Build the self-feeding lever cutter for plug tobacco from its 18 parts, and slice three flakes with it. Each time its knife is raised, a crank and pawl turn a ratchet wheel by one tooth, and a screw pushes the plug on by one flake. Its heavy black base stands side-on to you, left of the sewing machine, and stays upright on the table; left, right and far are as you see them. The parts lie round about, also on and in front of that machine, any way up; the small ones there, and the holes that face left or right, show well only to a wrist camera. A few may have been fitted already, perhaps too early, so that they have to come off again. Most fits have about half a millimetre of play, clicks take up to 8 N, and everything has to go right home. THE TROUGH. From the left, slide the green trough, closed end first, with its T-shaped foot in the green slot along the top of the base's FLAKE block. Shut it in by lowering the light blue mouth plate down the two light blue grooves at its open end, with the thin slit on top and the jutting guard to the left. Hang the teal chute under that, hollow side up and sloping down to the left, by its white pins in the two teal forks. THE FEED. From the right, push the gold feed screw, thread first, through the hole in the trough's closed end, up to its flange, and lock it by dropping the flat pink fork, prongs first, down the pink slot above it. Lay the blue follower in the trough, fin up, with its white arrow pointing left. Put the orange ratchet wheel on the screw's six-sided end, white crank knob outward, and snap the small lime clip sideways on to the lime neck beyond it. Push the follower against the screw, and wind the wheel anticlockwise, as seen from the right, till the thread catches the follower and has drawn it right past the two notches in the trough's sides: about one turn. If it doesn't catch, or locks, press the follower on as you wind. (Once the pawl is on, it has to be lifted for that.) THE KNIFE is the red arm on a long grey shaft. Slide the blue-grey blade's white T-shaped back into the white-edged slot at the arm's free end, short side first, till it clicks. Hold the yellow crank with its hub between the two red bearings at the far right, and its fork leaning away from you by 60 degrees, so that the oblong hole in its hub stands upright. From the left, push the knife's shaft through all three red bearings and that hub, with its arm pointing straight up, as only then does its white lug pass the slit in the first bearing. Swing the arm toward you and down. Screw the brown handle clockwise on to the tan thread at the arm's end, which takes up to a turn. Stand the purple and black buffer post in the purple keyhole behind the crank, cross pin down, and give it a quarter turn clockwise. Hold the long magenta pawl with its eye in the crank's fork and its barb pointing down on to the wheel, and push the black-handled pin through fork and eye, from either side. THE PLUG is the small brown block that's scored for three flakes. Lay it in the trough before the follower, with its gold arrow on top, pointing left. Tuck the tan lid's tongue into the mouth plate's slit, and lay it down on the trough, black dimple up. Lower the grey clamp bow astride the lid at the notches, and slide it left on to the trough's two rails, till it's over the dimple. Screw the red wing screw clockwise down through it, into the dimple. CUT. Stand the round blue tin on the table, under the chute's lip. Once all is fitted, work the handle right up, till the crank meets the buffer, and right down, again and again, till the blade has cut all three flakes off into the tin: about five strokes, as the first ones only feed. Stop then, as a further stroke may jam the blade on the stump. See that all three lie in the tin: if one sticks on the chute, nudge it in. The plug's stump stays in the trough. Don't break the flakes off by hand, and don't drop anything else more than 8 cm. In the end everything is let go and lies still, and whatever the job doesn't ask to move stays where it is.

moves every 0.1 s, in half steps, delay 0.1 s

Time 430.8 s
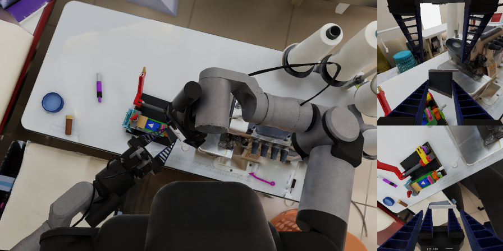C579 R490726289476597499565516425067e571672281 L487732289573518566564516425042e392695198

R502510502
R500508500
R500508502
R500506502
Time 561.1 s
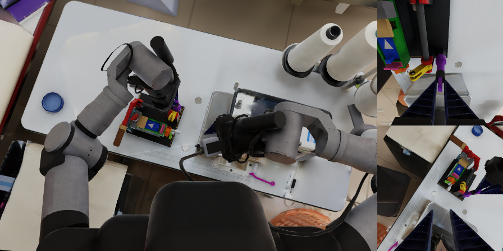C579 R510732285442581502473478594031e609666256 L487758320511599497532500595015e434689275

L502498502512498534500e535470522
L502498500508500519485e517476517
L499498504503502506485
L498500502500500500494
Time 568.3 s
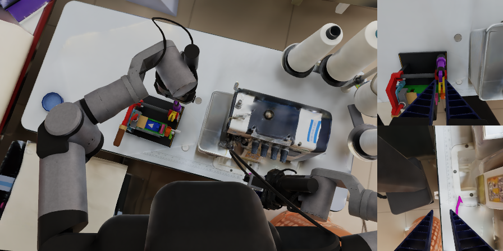C579 R555775253460591507530506595031e621659231 L489751320502600504593500463018e437675281

R546530520503510483500e496510511
R536520518503508485500e498508509
R520512510502504491500e499506504
R507506503e500502502
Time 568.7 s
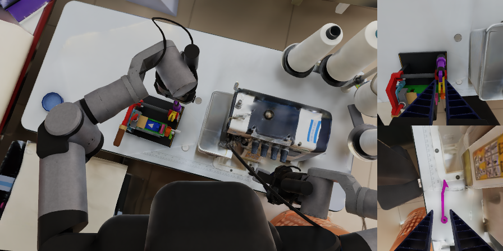C579 R564781257472595512537500593031e620661233 L489751320502600504593500463018e437675281

R502502502
hold
hold
hold
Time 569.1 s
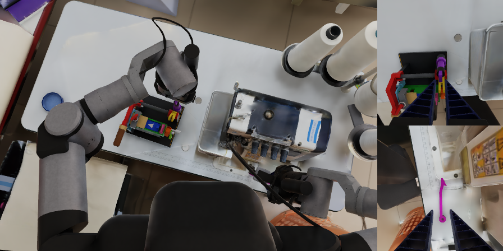C579 R564781257472595512538499593031e620662233 L489751320502600504593500463018e437675281

hold
R498506500500500500488
R496512501500500500488
R496514501500500500493
R498514498
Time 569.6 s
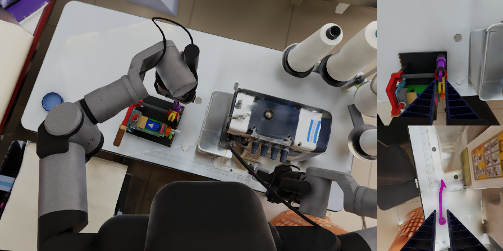C579 R564782258472595512537499593020e620663234 L489751320502600504593500463018e437675281

R498514498
R500510498
R500510498
R500510498
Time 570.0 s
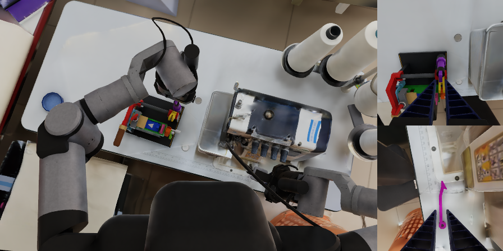C579 R563785258472595512537499593020e619665234 L489751320502600504593500463018e437675281

R499508496
R500508498
R500508498
R500508498
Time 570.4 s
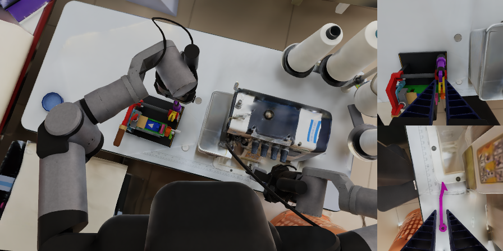C579 R563786258472595512537499593020e619667234 L489751320502600504593500463018e437675281

R502506498
R502506498
R500506498
R497506496
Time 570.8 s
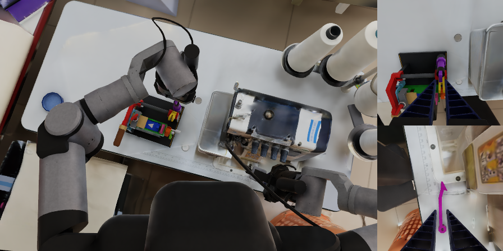C579 R563787258472595512537499593020e619668235 L489751320502600504593500463018e437675281

R500506498
R500506498
R498506498
R498508498
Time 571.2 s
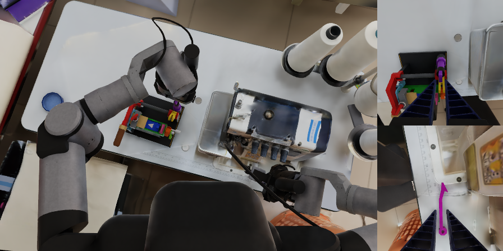C579 R562788258472595512537499593020e618669235 L489751320502600504593500463018e437675281

R500506498
R502504498500500500480
R502502498500500500480
R502502498500500500492
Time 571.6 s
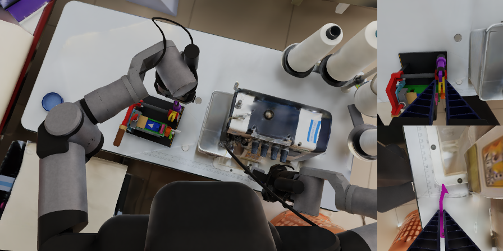C579 R562789258472595512537499593005e618669235 L489751320502600504593500463018e437675281

R501500496500500500495
R502500498500500500495
R502500498500502500495
hold
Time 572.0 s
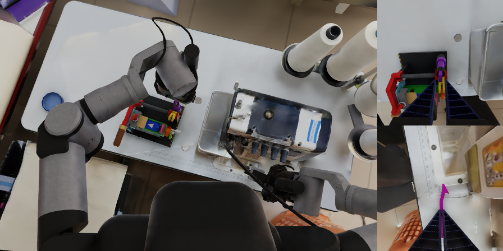C579 R562789258471595513537499593005e618669235 L489751320502600504593500463018e437675281

hold
hold
hold
R502488498
R502476498
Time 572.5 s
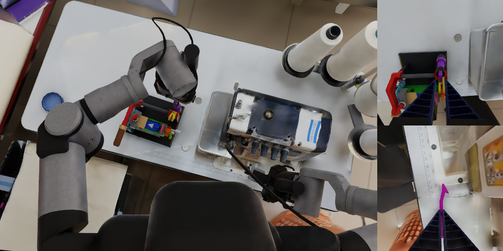C579 R562789258472595512538499593005e618669234 L489751320502600504593500463018e437675281

R498482500
R496480503
R498474502
R497480505
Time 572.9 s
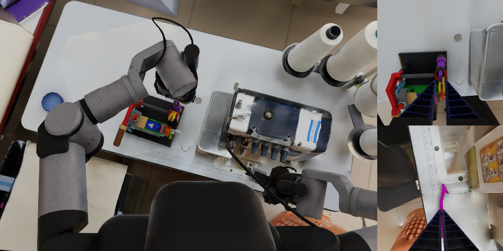C579 R562784257472595512538500593005e619666234 L489751320502600504593500463018e437675281

R497492505
R499498506
R499498504
R499498504
R499500504
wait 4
